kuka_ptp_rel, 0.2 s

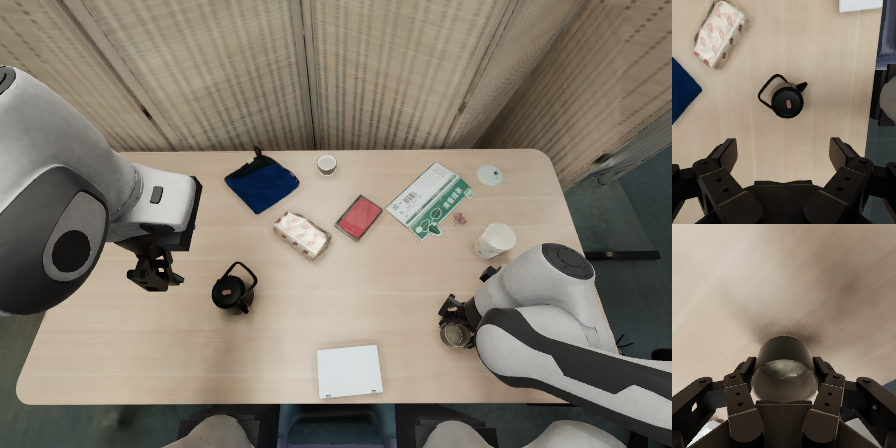R joints 54 -23 -79 -171 -31 146 5, 246 -267 48, -21 18 -96, -65 -76 0, 53. L joints 0 -40 1 -152 1 113 45, 335 255 309, 1 0 -100, -100 -2 -1, 85. Camera 169 -3 781, 42 2 -91, 2 -100 -1

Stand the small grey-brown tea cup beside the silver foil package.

R: PTP_REL {A1 -5.88, A2 -6.84, A3 5.07, A4 0.22, A5 -3.16, A6 -6.97, A7 2.92}
R: GRIP(13.1)
